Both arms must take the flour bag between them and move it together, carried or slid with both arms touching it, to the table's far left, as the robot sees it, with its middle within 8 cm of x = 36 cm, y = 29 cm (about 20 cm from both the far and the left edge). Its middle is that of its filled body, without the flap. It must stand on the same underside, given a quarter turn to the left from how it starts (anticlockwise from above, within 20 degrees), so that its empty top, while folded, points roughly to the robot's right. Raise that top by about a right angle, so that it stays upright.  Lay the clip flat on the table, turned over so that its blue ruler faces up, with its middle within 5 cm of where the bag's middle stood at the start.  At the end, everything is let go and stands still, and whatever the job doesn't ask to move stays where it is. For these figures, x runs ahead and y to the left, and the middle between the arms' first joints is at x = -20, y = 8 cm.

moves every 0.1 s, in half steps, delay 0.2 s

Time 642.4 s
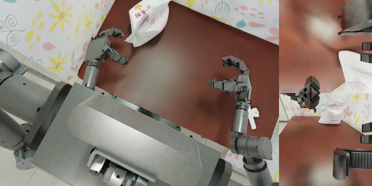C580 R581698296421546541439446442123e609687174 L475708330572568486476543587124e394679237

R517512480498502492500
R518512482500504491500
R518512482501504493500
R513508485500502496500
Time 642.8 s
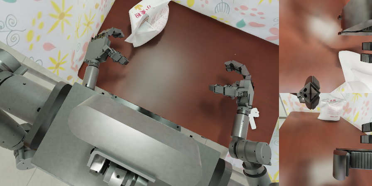C580 R585700292425550543434450443123e609686168 L475708330572568486476543587124e394679237

R513508485499502494500
R515510481501504493500
R516512479501504493500
R516512479498502492500e506490479
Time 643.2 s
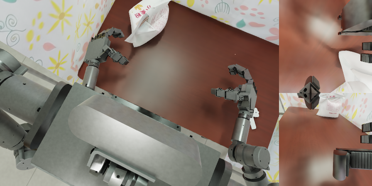C580 R588702289428553545431453445123e608685164 L475708330572568486476543587124e394679237

R517510480498502492500e508488480
R515510481501504493500
R514512480501504493500
R512508483
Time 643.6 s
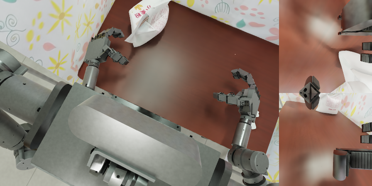C580 R592704285433557547427457447123e608683159 L475708330572568486476543587124e394679237

R512508483499502494500e506490486
R514510480499502494500
R516510479499502494500
R516510479498504492500
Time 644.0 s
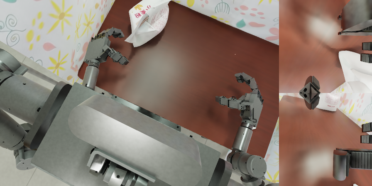C580 R595706281436560548424460448123e607681154 L475708330572568486476543587124e394679237

R516508479498504492500
R514508480499502494500
R516510479499502494500
R512508483499502494500
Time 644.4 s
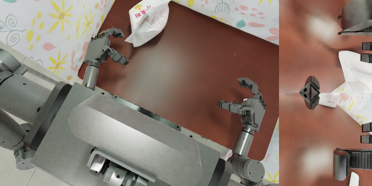C580 R598708276440564549421464450123e606678150 L475708330572568486476543587124e394679237

R512508483499502494500
R514508480499504494500
R514508478499504494500
R515508477499504494500
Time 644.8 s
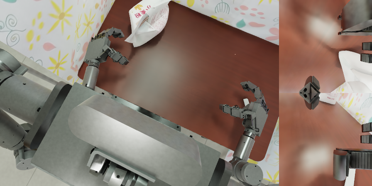C580 R601710272444567550418468452123e606676147 L475708330572568486476543587124e394679237

R516508479498504492500e509486487
R514508480499502494500e511486490
R515508477499502494500
R511508481497502495500
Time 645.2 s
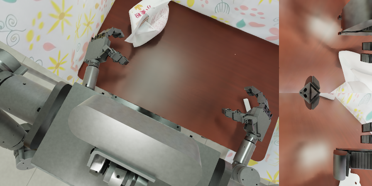C580 R605711268449569551416471454123e605674144 L475708330572568486476543587124e394679237

R512506483497504495500
R514506480497504495500
R514506478496504493500
R513506476496504493500
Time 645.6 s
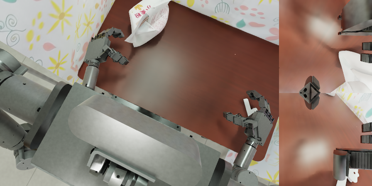C580 R608713263453572551414474457123e605671141 L475708330572568486476543587124e394679237

R515506477497504495500
R515508477496504493500e512488492
R513508476496504493500e513488494
R510504484
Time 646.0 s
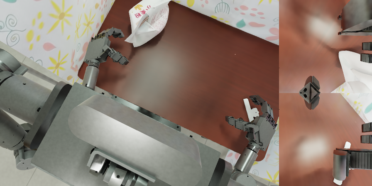C580 R611714258459576551411478461123e605669138 L475708330572568486476543587124e394679237

R512504483497504495500
R514504478494506492500
R513504476495506494500
R513504476495504494500e511488495
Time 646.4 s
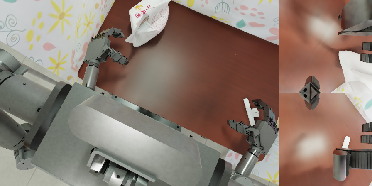C580 R613715254464579549409481463123e606667137 L475708330572568486476543587124e394679237

R513504476495504494500e513488496
R513504476495506494500
R510504479495506494500
R509502482493506495500
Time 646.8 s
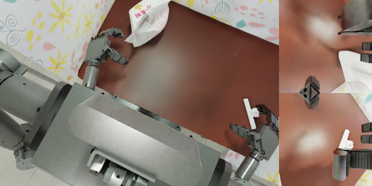C580 R616716249470583547407484468123e607665135 L475708330572568486476543587124e394679237

R509500482493506495500e512496501
R507500483494506496500e515496504
R505500484493506495500
R506500486494506496500
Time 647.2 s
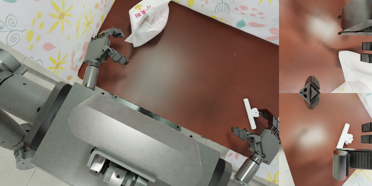C580 R619716245476586544405487473123e606664134 L475708330572568486476543587124e394679237

R505500488494504496500e511498504
R504502489495504498500e519500506
R502500490495506498500
R502498490491506495500
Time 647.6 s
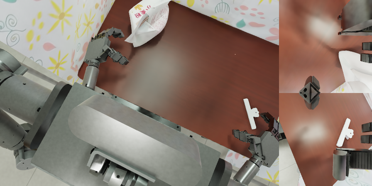C580 R619717242480589540403488477123e607664134 L475708330572568486476543587124e394679237

R502496490492506497500
R501496493494506496500e510508511
R501498493494506496500e516510514
R502498495495504498500
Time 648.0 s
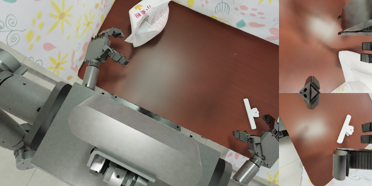C580 R620716240484592535402490483123e606665135 L475708330572568486476543587124e394679237

R503498496496504500500
R497494495487510497500
R494490492479516493500e490542534
R492488497482516495500e550550578
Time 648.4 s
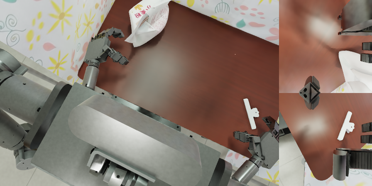C580 R620716238488595529401491488123e608668139 L475708330572568486476543587124e394679237

R495486504487514497500
R498492505492506497500
R499496503
hold
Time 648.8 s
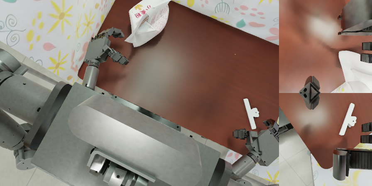C580 R619714238493598519400494498123e611676148 L475708330572568486476543587124e394679237

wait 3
R500502500
R500504500
R500506500
R498506501e464498473
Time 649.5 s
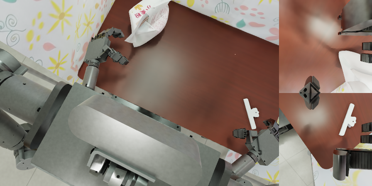C580 R618714238493598519400493498123e610676149 L475708330572568486476543587124e394679237

R500504500e452498466
R498506496
R499506498
R500506500e469498482
